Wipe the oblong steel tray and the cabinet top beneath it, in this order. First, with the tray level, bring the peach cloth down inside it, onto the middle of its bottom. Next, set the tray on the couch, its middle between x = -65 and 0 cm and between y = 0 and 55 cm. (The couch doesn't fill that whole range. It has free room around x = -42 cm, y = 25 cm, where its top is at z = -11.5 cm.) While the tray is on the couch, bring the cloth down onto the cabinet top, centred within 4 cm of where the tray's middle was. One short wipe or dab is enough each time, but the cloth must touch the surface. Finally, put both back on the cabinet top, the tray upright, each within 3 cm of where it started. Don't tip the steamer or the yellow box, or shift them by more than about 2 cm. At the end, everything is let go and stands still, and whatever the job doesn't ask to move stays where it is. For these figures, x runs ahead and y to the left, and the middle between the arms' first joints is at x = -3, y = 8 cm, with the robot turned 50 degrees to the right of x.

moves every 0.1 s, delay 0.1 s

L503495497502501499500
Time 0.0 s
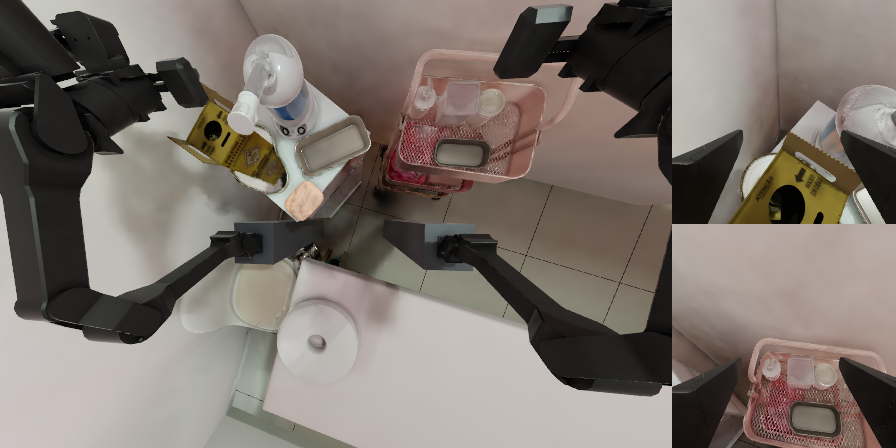C597 R570579319501558582600500498086 L414586323501566575600497501086

L513481487506503498500
L524465473511505496500
L530452458516507493500
L531447446518509491500
L528450437519510489500
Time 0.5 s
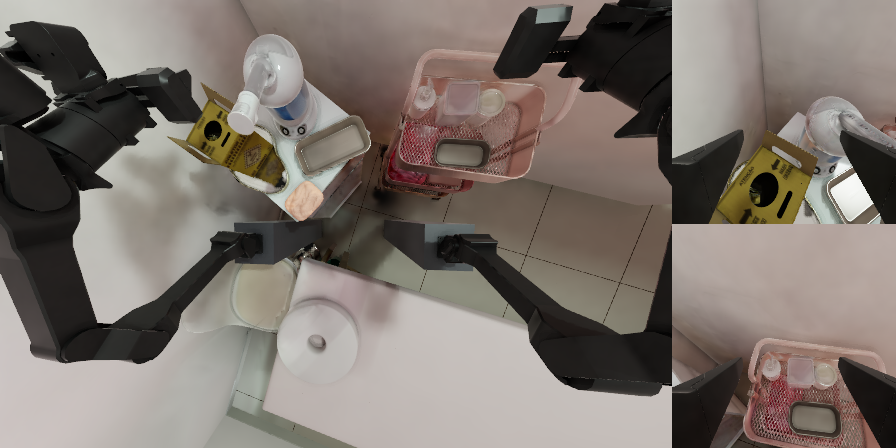C597 R570579319501558582600500498086 L425569307513549586599488491086

L522456434518511488500
L515465439516510489500
L508476450512508491500
L503486468507506494500
L500494487503503497500
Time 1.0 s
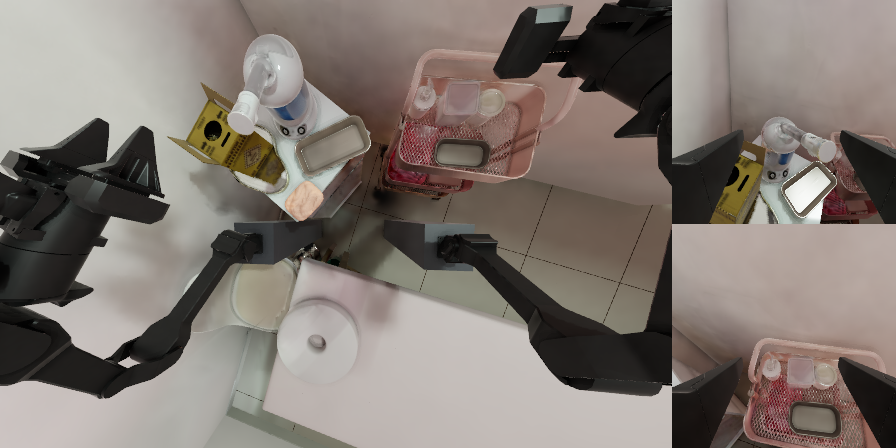C597 R569579319501558582600500498086 L430552281532523592593476474086

L501498497
hold
hold
hold
hold
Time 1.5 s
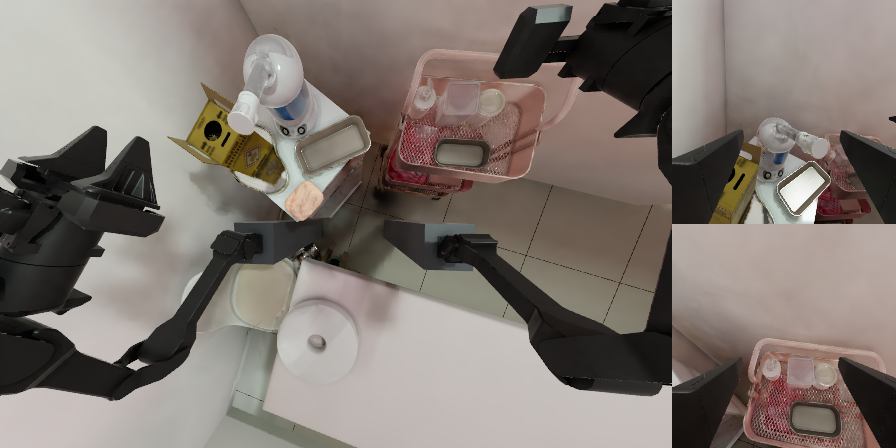C597 R569579319501558582600500498086 L431551279534522592593475471086

L503504502499501501500
L511519507495504502500
L522539512491508504500
L533560514486511507500
L541577510484515510500
L544589501483517513500
